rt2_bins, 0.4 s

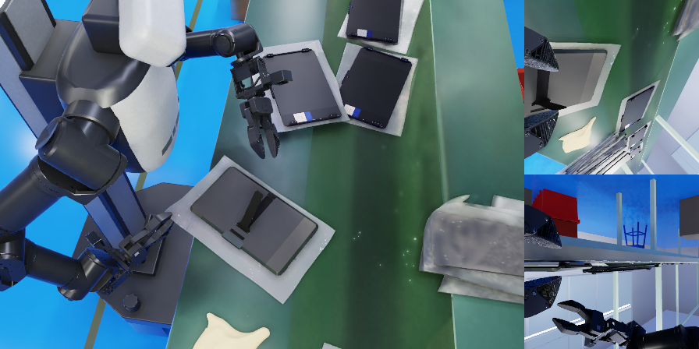R 46 -89 4, 56 83 0, 0 0 100, 35. L 317 70 161, 36 -82 -45, -52 -58 63, 49. Camera 404 -660 1242, -7 52 -85, 99 14 0

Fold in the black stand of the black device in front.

0 128 128 128 128 128 128 255 128 128 128 128 128 128 122
